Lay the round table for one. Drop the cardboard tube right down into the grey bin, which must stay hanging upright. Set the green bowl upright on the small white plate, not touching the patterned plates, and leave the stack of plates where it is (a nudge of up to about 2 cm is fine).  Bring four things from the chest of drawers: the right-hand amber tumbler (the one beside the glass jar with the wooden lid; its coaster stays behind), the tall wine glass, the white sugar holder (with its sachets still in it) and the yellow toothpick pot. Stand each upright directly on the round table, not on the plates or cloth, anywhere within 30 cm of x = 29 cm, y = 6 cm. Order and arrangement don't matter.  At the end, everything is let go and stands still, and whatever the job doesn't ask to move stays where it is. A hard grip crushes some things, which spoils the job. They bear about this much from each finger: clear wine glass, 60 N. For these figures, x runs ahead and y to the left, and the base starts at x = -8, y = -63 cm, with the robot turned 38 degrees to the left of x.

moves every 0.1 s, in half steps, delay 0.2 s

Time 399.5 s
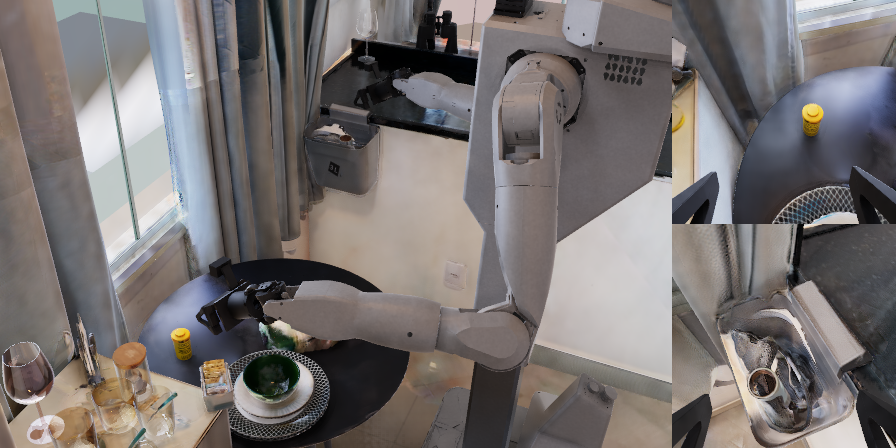C535 R522772830445557561575501567088e633747725 L431767552432552551563506578079e575747509 E500551

L513490437496522495500
L516494420492528493500
L511492438494522496500
L514504410493528494506
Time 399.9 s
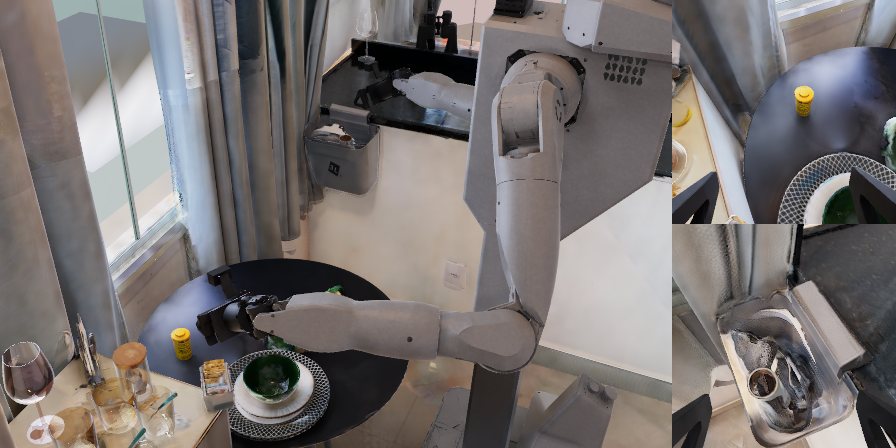C535 R522772830445557561575501567088e633747725 L434763540444556561576505565079e573737497 E500551

L517512383494538492506
L519532358491540489505
L509532351490538492500
L504536388493534494500
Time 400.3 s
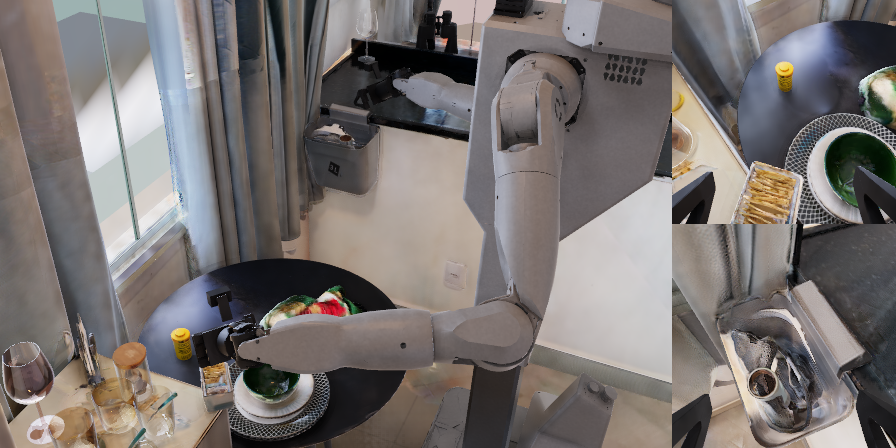C535 R522772830445557561575501567088e633747725 L439766518465560571590503543084e566725487 E500551

L497538416496530495500
L488534474497516499500
L481528517
L485514524
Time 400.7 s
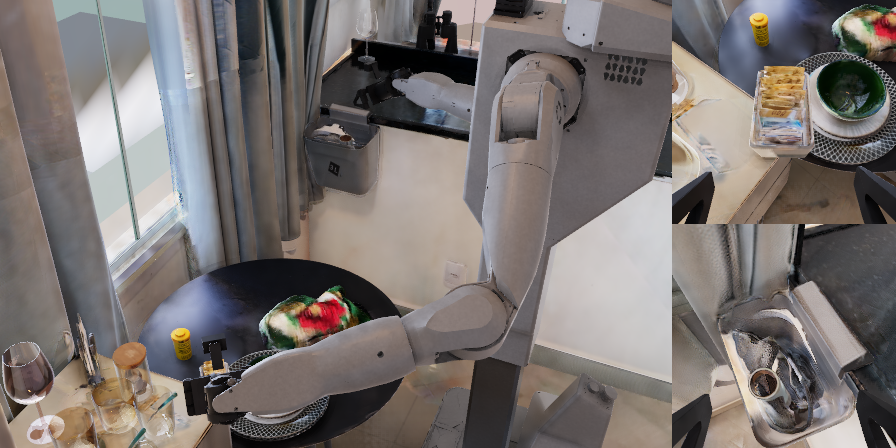C535 R522772830445557561574501567088e633747725 L441774501481564574597500525085e556717485 E500551

L495506513
hold
hold
hold
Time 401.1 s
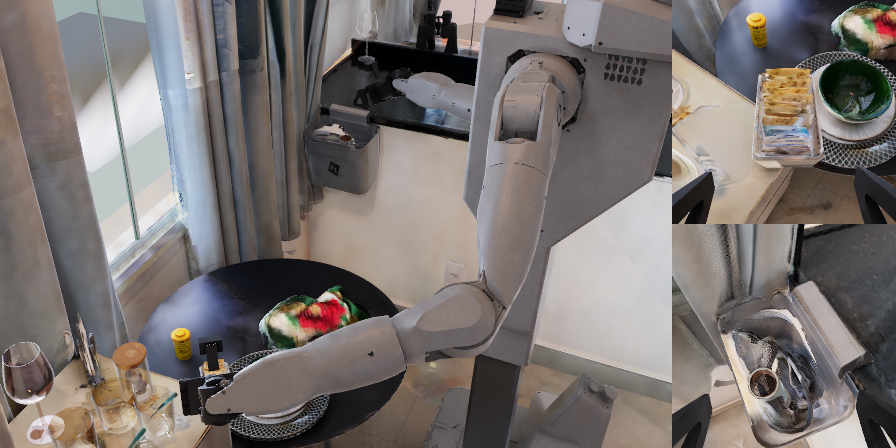C535 R522772830445557561575501567088e633747725 L439776505482564575597501523085e552719487 E500551

L496520521
L493538543501502497500
L490544555
L488544556
L486534546
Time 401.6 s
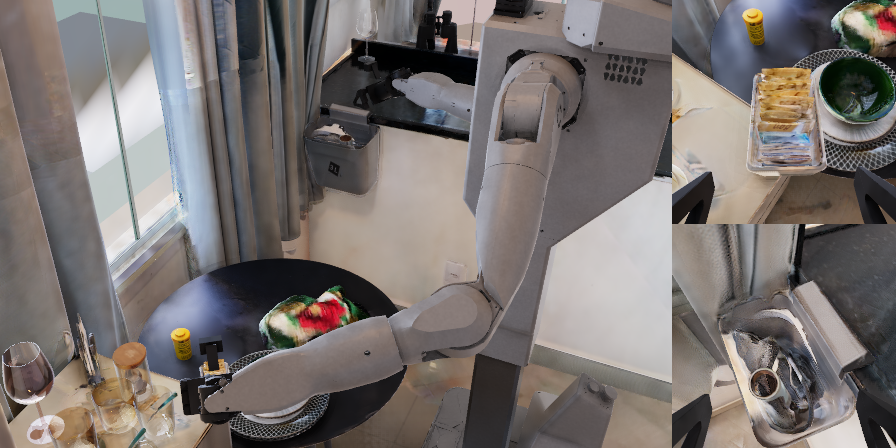C535 R522772830445557561574501567088e633747725 L438781509483565574598500522085e551720489 E500551

L488528541
L489522534
L492522530
L492522526
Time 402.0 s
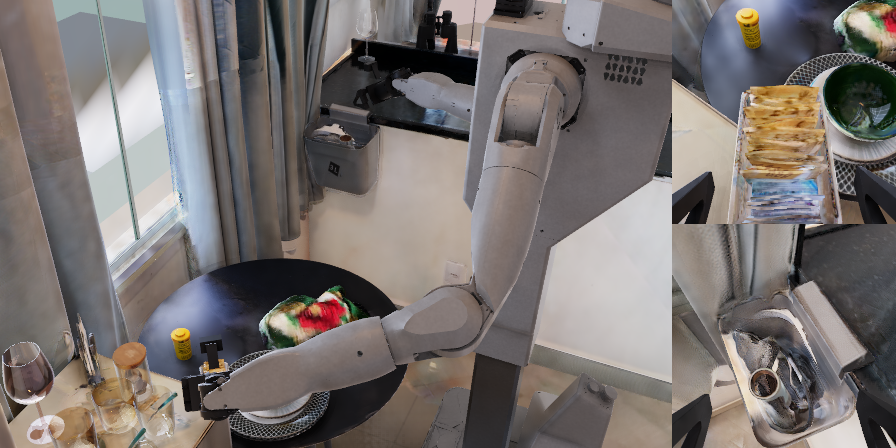C535 R522772830445557561574501567088e633747725 L436787517484564575598500522085e549725494 E500551

L494520525
L494510516500500500495
L497504508500500500495
L498500501500500500490
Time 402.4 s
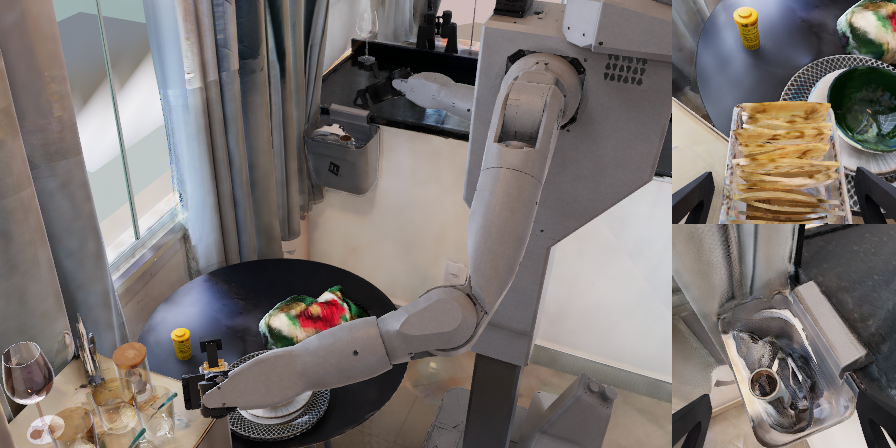C535 R522772830445557561574501567088e633747725 L435791522484564575598500522084e548727497 E500551

L500502500500500500490
L500500500500500500490
L498500501500500500490
L498500501500500500490
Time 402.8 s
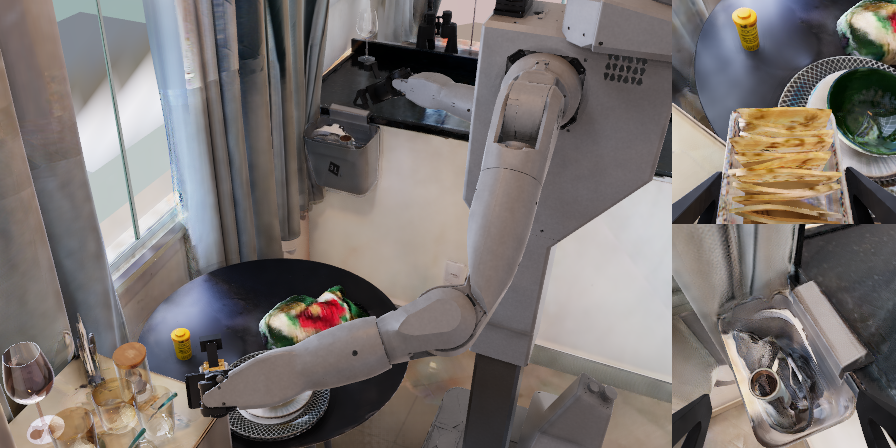C535 R522772830445557561574501567088e633747725 L435792523484564575598499522071e548727497 E500551

L500500500500500500490
L500500500500500500490
L501500502500500500495
L500500500500500500495
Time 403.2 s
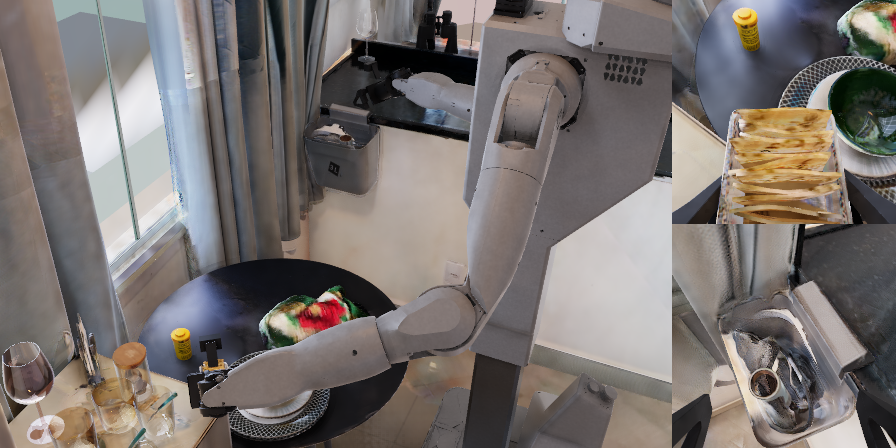C535 R522772830445557561574501567088e633747725 L435792523484564575598500522061e548727497 E500551

L502480499500500500495
L500458500500500500505
L502442499
L497428497
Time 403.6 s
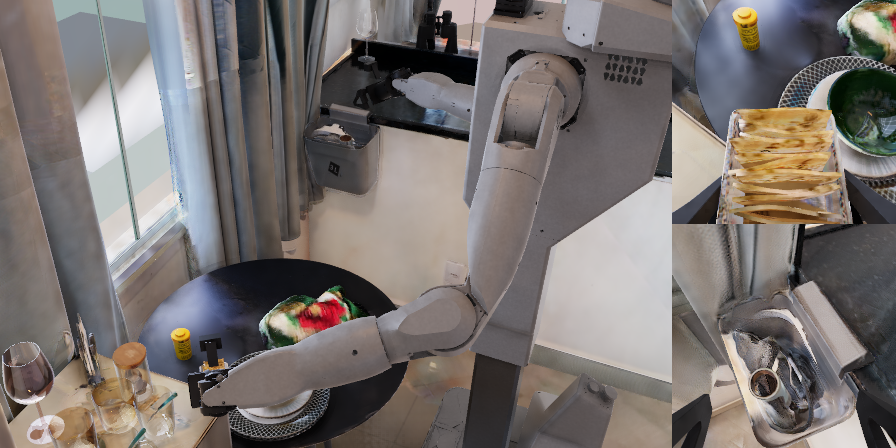C535 R522772830445557561574501567088e633747725 L436791523484565575598499522061e548727497 E500551

L495448498
L498476501
L501496502
hold
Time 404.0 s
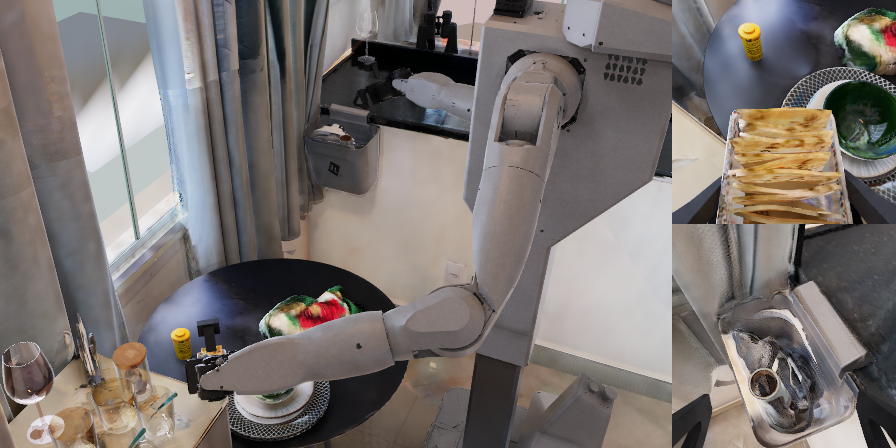C535 R522772830445557561574501567088e633747725 L435782522483565574597500522061e550724493 E500551

hold
hold
L501496502
L498496501
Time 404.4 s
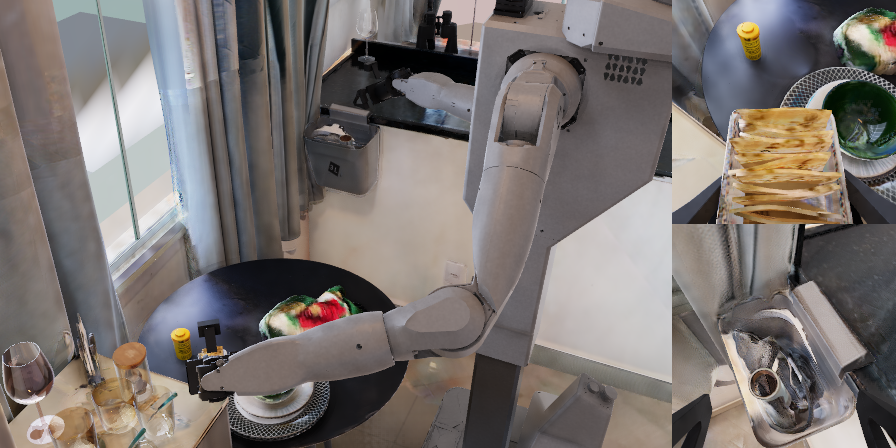C535 R522772830445557561574501567088e633747725 L436782522484565574597499522061e550724493 E500551

L498496501
L498496501
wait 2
L499494527500494500500
L500492553500488500500
L500500597501484502500
L502514622502480499500
L497528640502480499500
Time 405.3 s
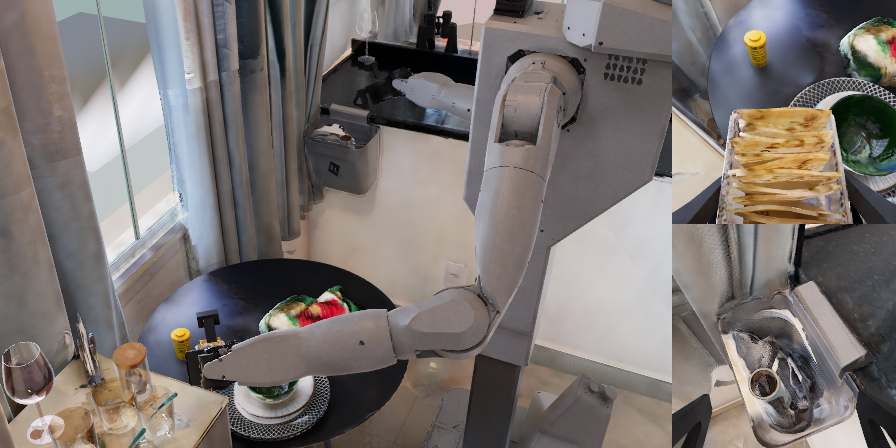C535 R522772830445557561574501567088e633747725 L434779529479565573596500528061e552725493 E500551

L490534643502480499500
L476538642500480500500
L468534644503482501500
L458534640503482503500
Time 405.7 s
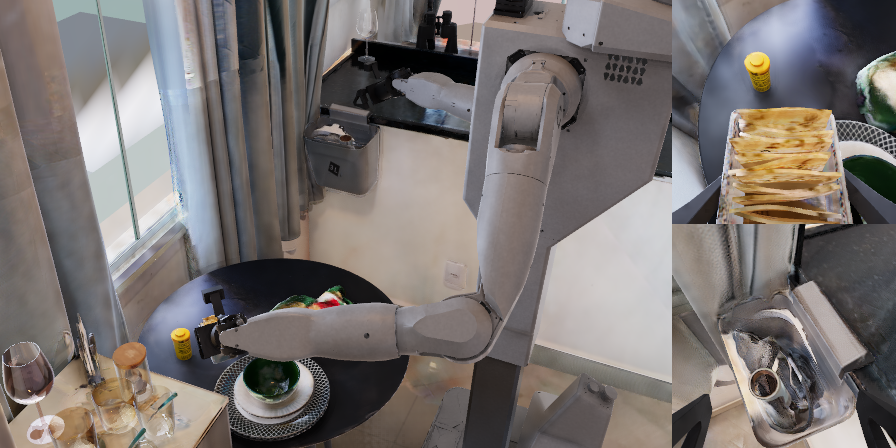C535 R522772830445557561574501567088e633747725 L432786553469566568590499543061e556735501 E500551

L454536637503482503500
L451544634502482504500
L451548634503484501500
L451552634503484501500
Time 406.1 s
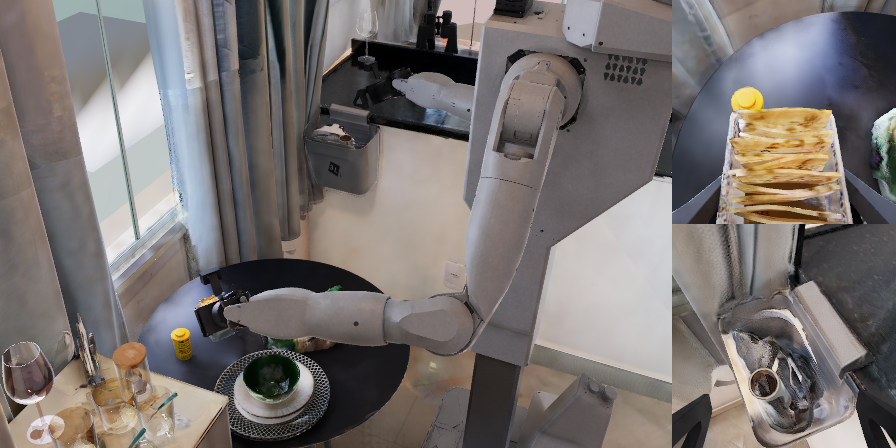C535 R522772830445557561574501567088e633747725 L425794579459566563584500554061e552745518 E500551

L448552633503486501500
L448552633503486501500
L448550633503486501500
L449552630503486503500
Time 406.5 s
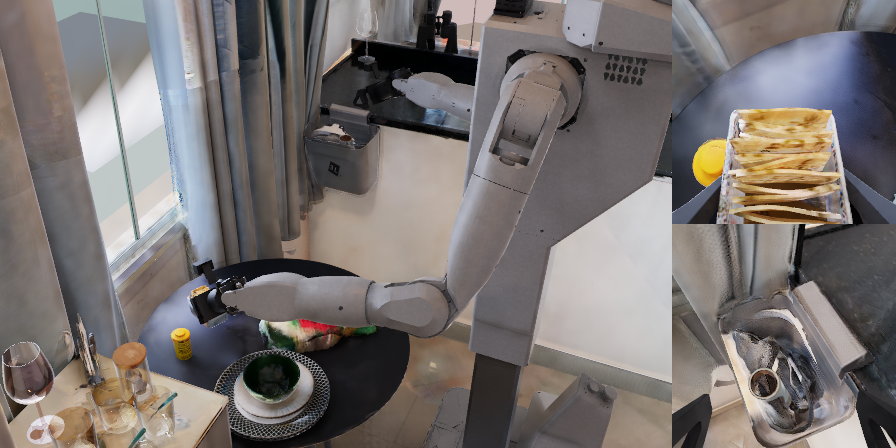C535 R522772830445557561574501567088e633747725 L416806602452566558577500563061e545751540 E500551

L452554627501486502500
L466566594501492502500
L480574568503498501500
L492566532
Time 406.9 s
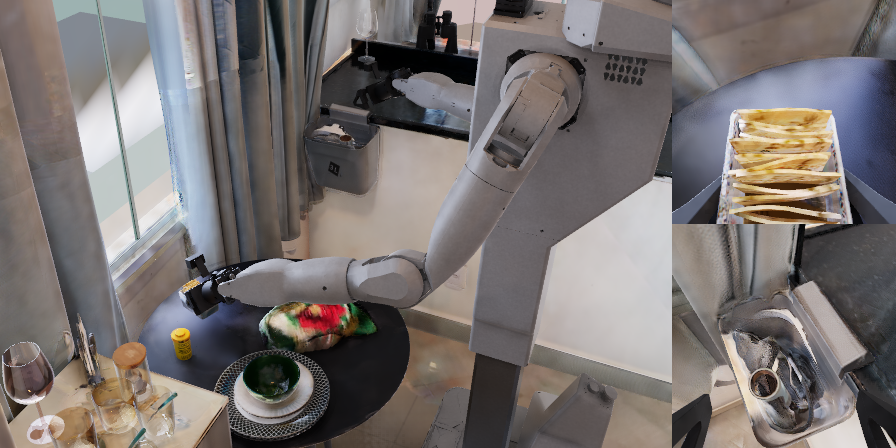C535 R522772830445557561574501567088e633747725 L406818623446565553570500571061e536750563 E500551

L495556504
L496538502
L494528507
L493510510499500503529
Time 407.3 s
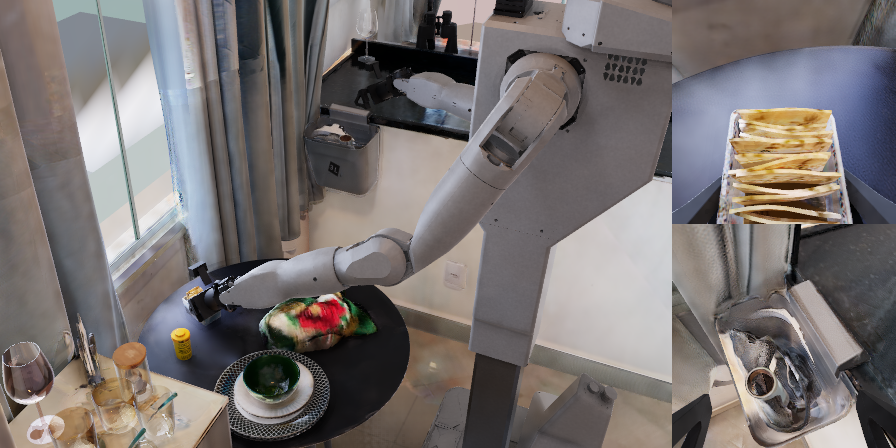C535 R523772830445557561575501566088e634747725 L406831629446565554570499571061e529746575 E500551

L497500512498500501529
L504502509498502501520
L507508506
L508510503
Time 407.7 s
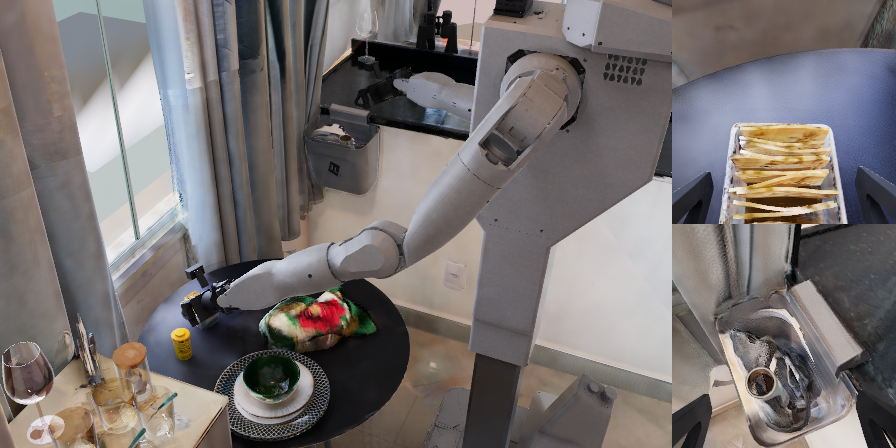C535 R523772830445557561575501566088e634747725 L403832630445563554569499572087e526743578 E500551

L508508503
L505508502
L504506500
L503504501
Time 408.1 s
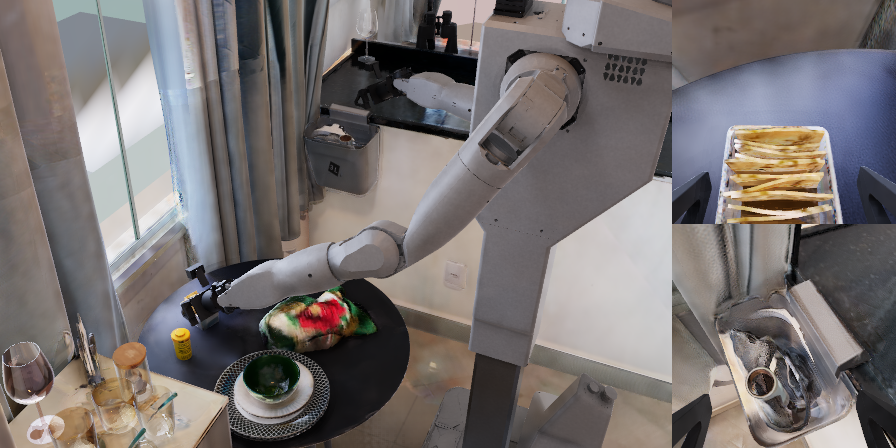C535 R523772830445557561575501566088e634747725 L404832630445564554570500572088e526743578 E500551

hold
hold
L506476495
L510452489
L519432483
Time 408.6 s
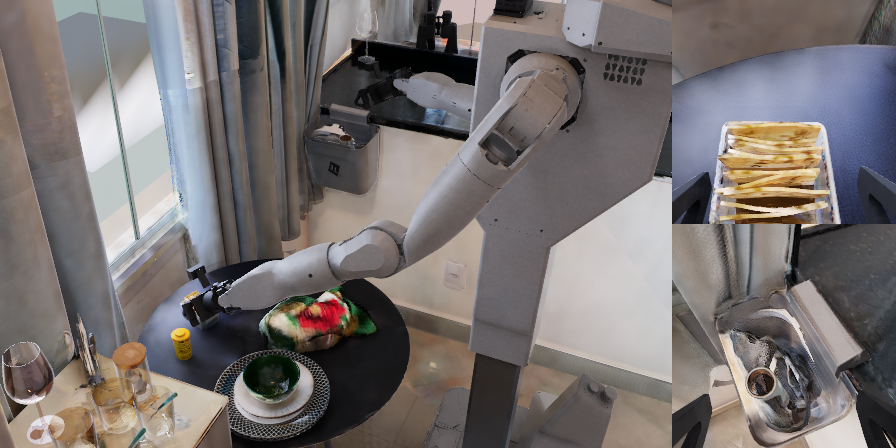C535 R523772830445557561575501566088e634747725 L404832631445564554570500571088e527744577 E500551

L517428466
L511420442501494502500
L503412430502490504500
L490410410502484508500
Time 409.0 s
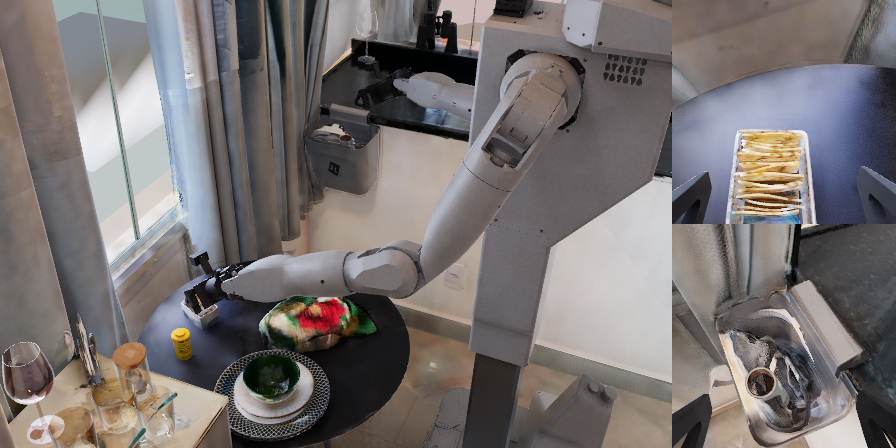C535 R523772830445557561575501566088e634747725 L408819628445564554570500572088e536751567 E500551

L483414396502482510500
L481418390504480509500
L480418388502480508500
L479416391502480508500
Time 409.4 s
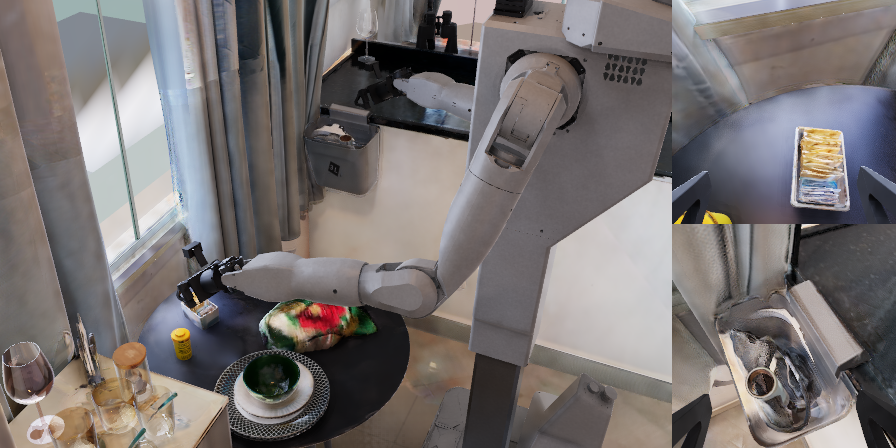C535 R523772830445557561575501566088e634747725 L405801612436560549562501579088e543754556 E500551

L480414393504480509500
L479418391504480509500
L481422390502480510500
L478424389502480510500
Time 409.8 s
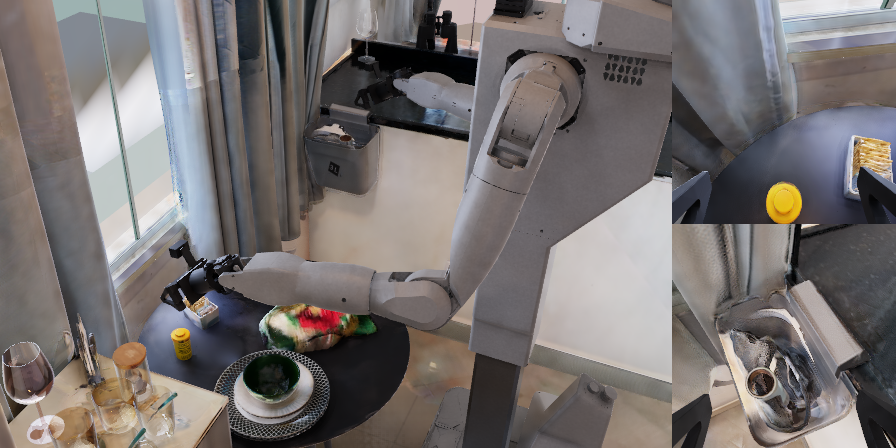C535 R523772830445557561575501566088e634747725 L400784590427555540550503587088e547754547 E500551

L478422389504480509500
L476424385504480509500
L476424385502482510500
L475430384502480510500
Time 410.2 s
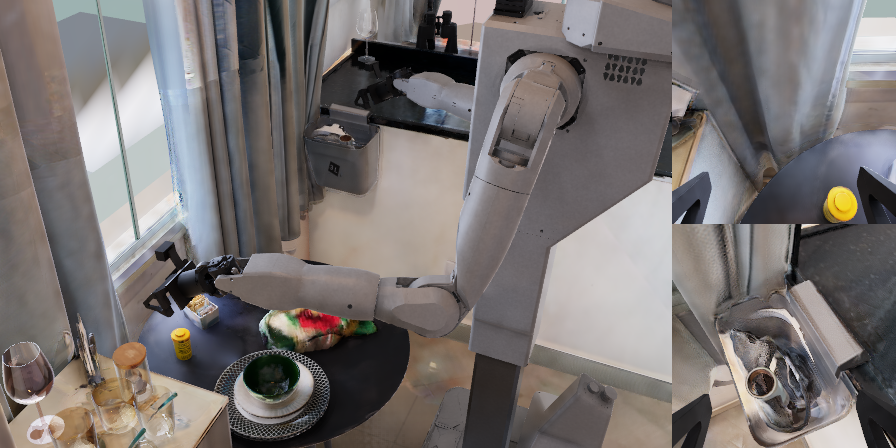C535 R523772830445557561575501566088e634747725 L395768566417548529535503594088e548753541 E500551

L476430381502480510500
L476434379504480509500
L474436380504480509500
L471438375504480509500
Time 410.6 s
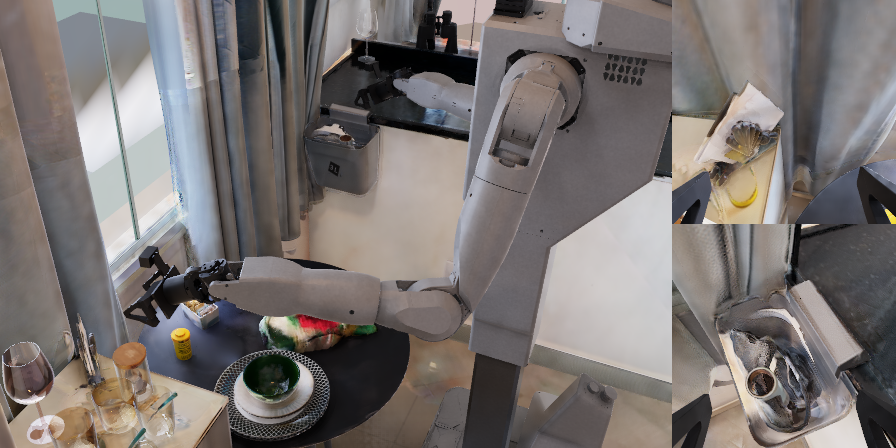C535 R523772830445557561575501566088e634747725 L391756545412543519523503597088e546751537 E500551

L470442375504480509500
L471444373502480510500
L470444371503480512500
L459458391504482509500
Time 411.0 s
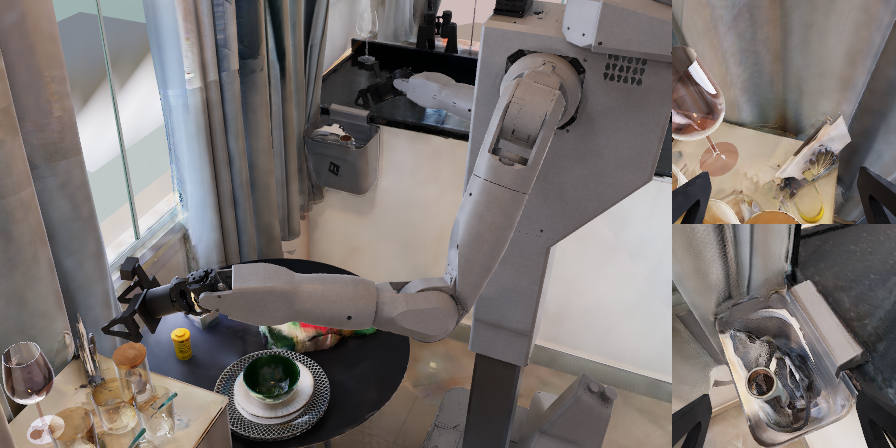C535 R523772830445557561575501566088e634747725 L386746521408537508509502600088e542748533 E500551

L449472407503486507500
L444492451502492504500
L445506481
L467504500
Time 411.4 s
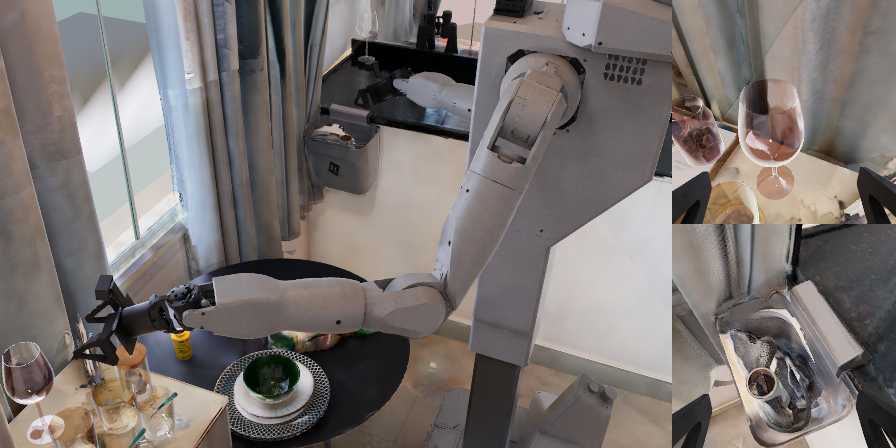C535 R522772830445557561575501566088e633747725 L378740499405532497497500600088e534741530 E500551

L487502501
hold
hold
hold
